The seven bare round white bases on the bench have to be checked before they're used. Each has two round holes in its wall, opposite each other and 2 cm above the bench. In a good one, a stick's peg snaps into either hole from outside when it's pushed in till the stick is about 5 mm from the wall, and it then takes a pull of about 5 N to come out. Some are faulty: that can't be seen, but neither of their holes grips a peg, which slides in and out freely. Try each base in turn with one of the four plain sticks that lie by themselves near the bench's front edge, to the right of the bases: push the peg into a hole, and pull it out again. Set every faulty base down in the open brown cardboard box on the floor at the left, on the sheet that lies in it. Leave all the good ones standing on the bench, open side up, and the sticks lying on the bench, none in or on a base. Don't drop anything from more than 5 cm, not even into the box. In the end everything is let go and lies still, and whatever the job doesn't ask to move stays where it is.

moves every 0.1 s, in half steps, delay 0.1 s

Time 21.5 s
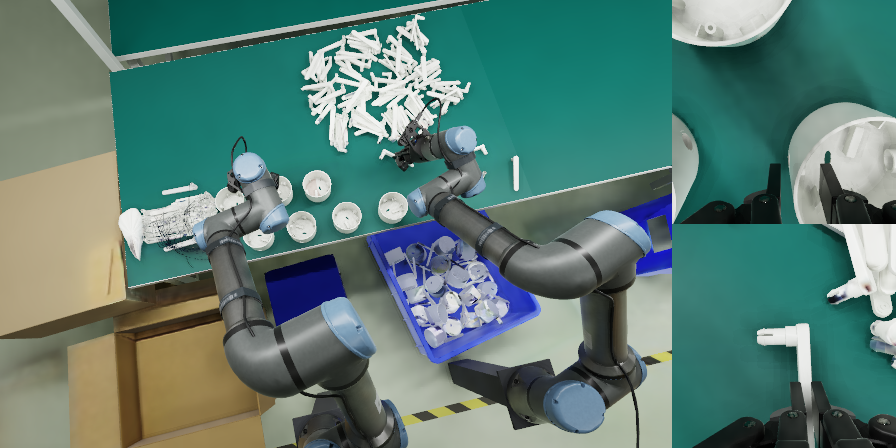C575 R556804388457587526551500586007 L456799348502600507534493594025

L501508497499500498475
L501506497499500498475
L501500497499500498476
L498494496498500501492
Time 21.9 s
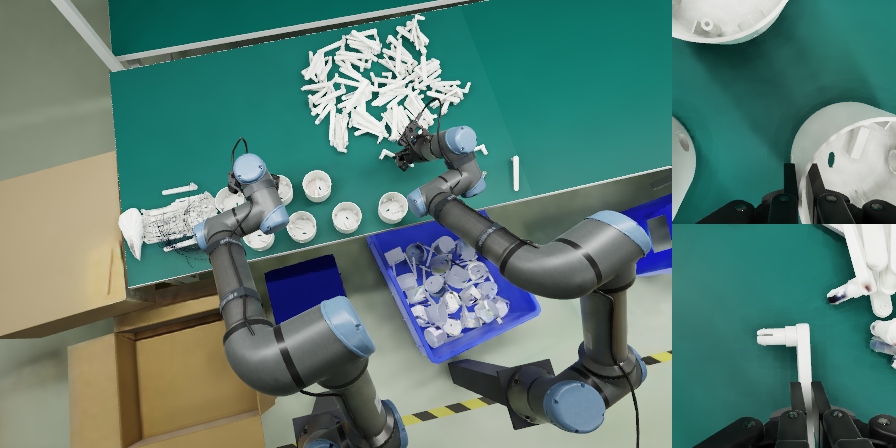C575 R556804388457587526551500586007 L456799348503600507534492594005

L506456499498500501495
L514420504500502500495
L546398514502504499495
L571404518502506499495
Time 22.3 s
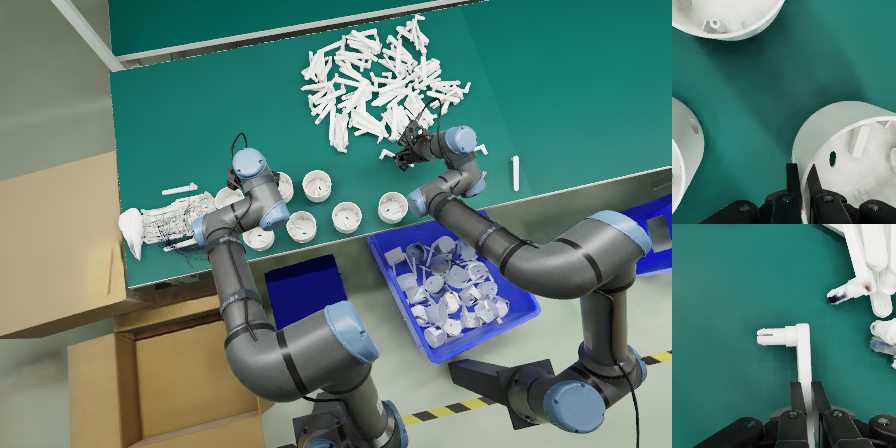C575 R556804388457587526551500586007 L458788348503600506535493593005

L615438527500510500495
L638468532500512500495
L656494536500514500495
L659500537500514500495
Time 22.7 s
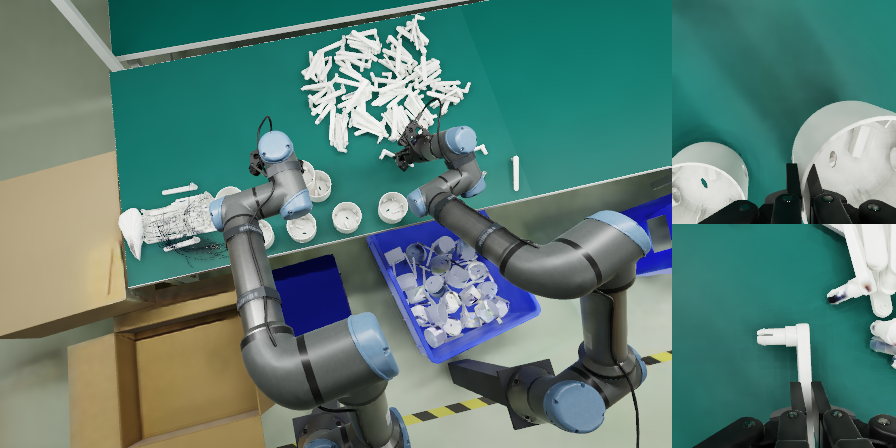C575 R556804388457587526551500586007 L482779354503600507541493591005

L659506537500514500495
L659512537498514501495
L648536534498512501495
L639558534498512501496
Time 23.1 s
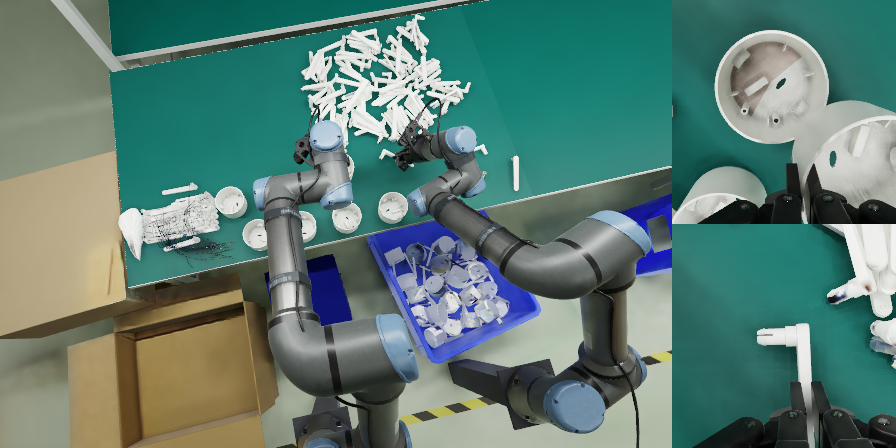C575 R556804388457587526551500586007 L510781360503600506549493587005

L617582528500510500496
L600590525500510500496
L562576514
L536556508
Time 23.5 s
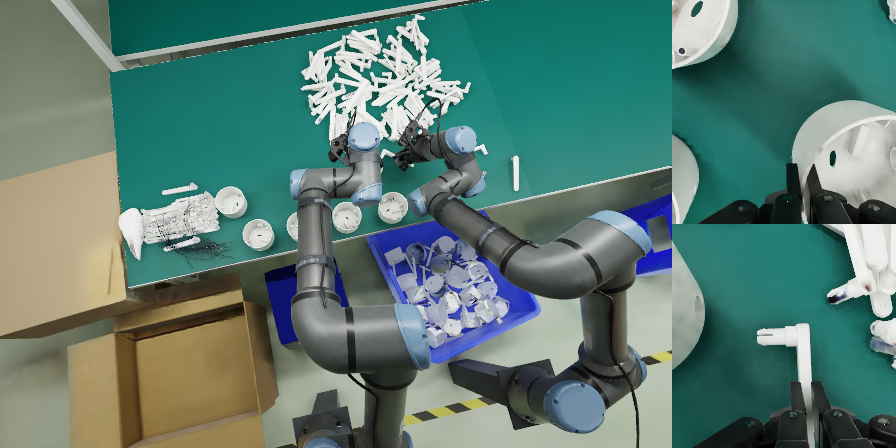C575 R556804388457587526551500586007 L529796365503600506555493584005

R498500496 L511528503
R494500494 L504520500
R492500489 L503510501499500498516
R488496486 L505506504499500498516
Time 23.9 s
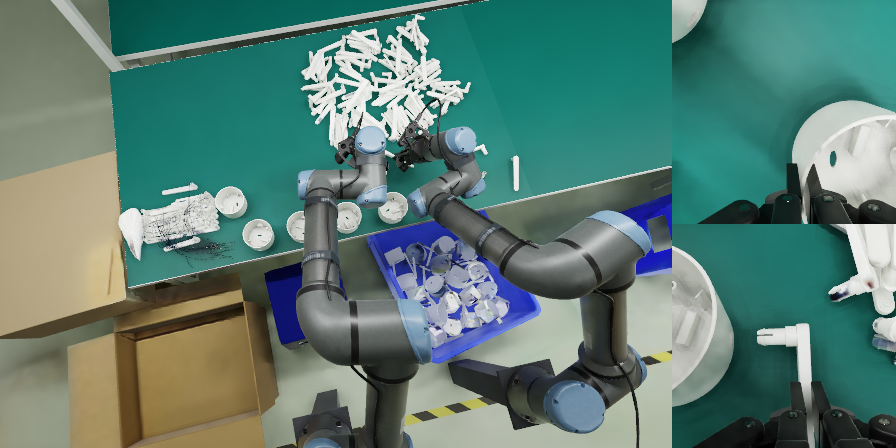C575 R555805387457587526551500586007 L530799365503600506554493584005

R492494489 L506506506499500498516
R493494495 L504504507500500500505
R496496497 L504504503
R497496499 L501504502
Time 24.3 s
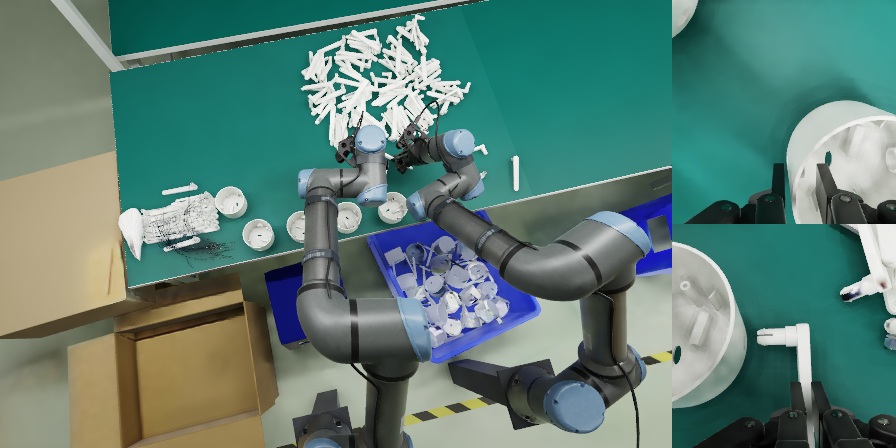C575 R555804386457587526551500586007 L531799366504600506555493584021

R497496499
R496494500
R497496499
hold
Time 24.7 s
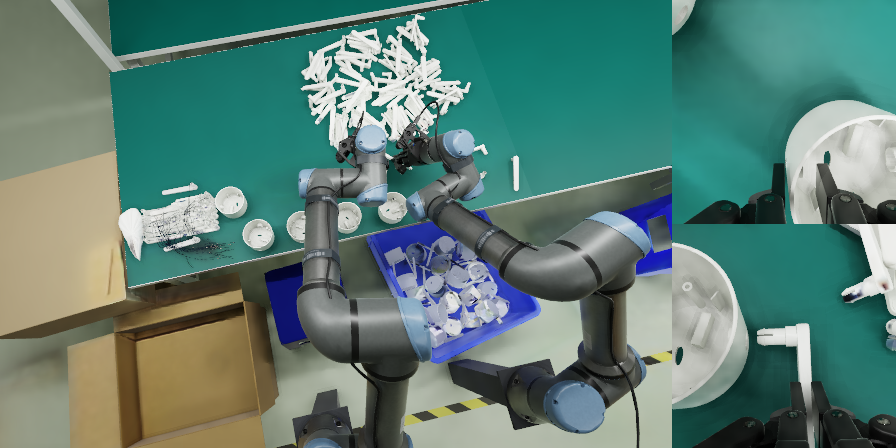C575 R554804386457587526551500586007 L531799366504600506555493584021

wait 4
R501500497
R499498494
R498498488
R491498480
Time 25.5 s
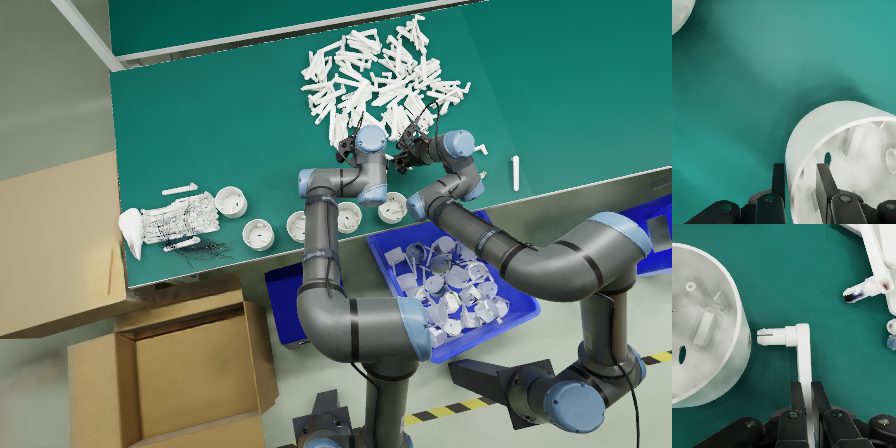C575 R554804385457587526551500586007 L531800366504600506554493584021

R487500473
R481500469
R481500469
R486500478
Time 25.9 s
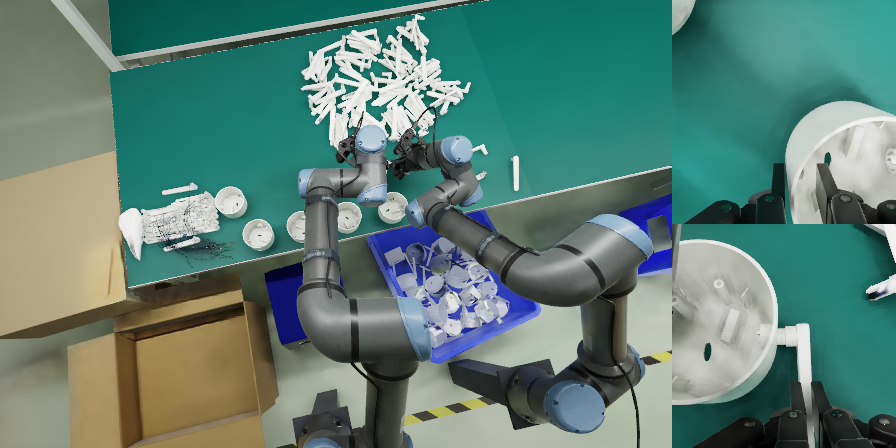C575 R551804380457587526551500586007 L531800366504600506554493584021

R492500486
R497500495
R498500496
hold
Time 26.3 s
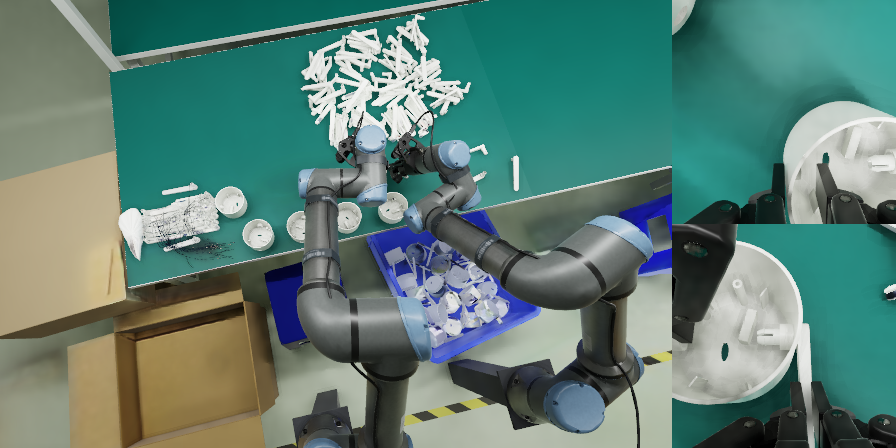C575 R551804378457587526551500586007 L531800366504600506554493584021

hold
R498502501
R500504500
R504506507
R508508514
R517508527
R521506534
R525504539
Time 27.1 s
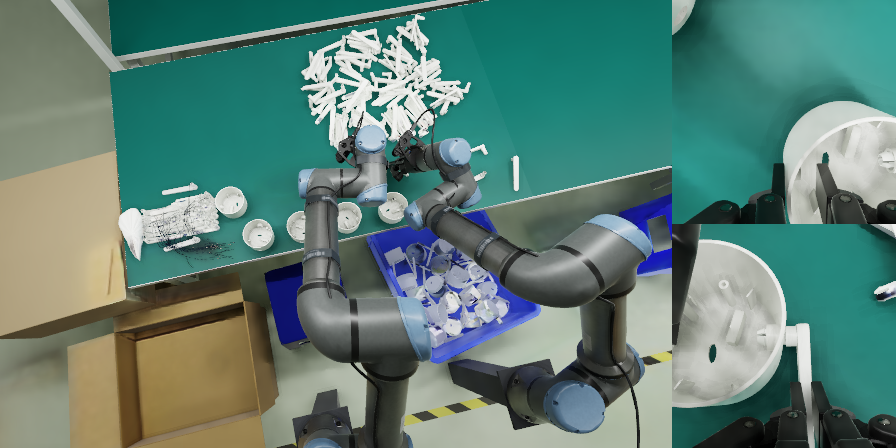C575 R552804382457587526551500586007 L531800366504600506554493584021

R524504540
R519504531
R515504524
R507504510
